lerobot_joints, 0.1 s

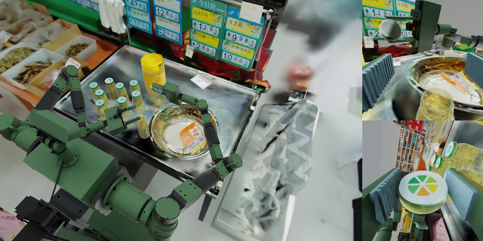R joints -29 73 32 -69 134 51 -1, 575 38 256, -1 100 -5, 27 -5 -96, 50. L joints -5 76 52 -140 39 99 -126, 400 60 214, 79 -61 6, -62 -79 4, 82. Camera -98 -491 1109, 52 28 -81, 48 -88 0
{"right_j1.pos": -28.5, "right_j2.pos": 73.3, "right_j3.pos": 32.4, "right_j4.pos": -69.0, "right_j5.pos": 133.8, "right_j6.pos": 50.6, "right_j7.pos": -0.7, "right_grip.pos": 58, "left_j1.pos": -5.3, "left_j2.pos": 75.8, "left_j3.pos": 52.2, "left_j4.pos": -140.1, "left_j5.pos": 38.7, "left_j6.pos": 99.1, "left_j7.pos": -126.4, "left_grip.pos": 95}

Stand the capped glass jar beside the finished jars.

{"right_j1.pos": -29.4, "right_j2.pos": 75.6, "right_j3.pos": 35.7, "right_j4.pos": -66.3, "right_j5.pos": 133.6, "right_j6.pos": 57.5, "right_j7.pos": -15.4, "right_grip.pos": 42, "left_j1.pos": 0.8, "left_j2.pos": 83.7, "left_j3.pos": 48.9, "left_j4.pos": -142.7, "left_j5.pos": 31.0, "left_j6.pos": 112.5, "left_j7.pos": -118.4, "left_grip.pos": 96}
